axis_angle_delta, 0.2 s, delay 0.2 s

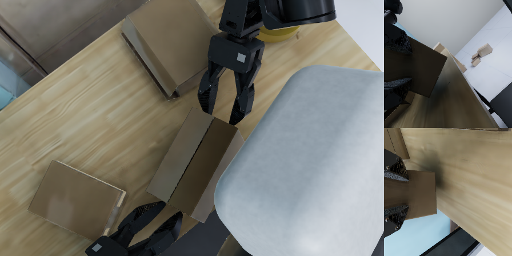R 242 -63 113, -46 61 -65, -89 -34 31, 42. L 172 118 107, 4 -93 -36, 72 28 -64, 44. Camera 143 89 1048, 13 -11 -99, -64 -77 0

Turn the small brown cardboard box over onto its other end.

right position: -1.2 0.7 -1.4; rotation: -0.09 -0.98 0.19 15.0; gripper: 4.2
left position: -0.3 -0.8 -1.2; rotation: 0.63 -0.73 -0.28 14.5; gripper: 4.2
